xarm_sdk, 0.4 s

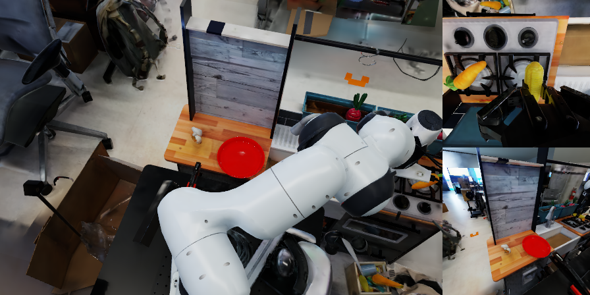R 584 -472 112, 15 -3 -99, -3 100 -4, 26. Camera -185 -96 1265, 50 15 -85, 29 -96 0
arm.set_servo_cartesian([584.1, -472.3, 111.6, -178.0, 8.4, -178.1])
arm.set_gripper_position(250)

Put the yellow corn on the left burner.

arm.set_servo_cartesian([593.0, -477.7, 103.7, -180.0, 10.1, -178.5])
arm.set_gripper_position(3)
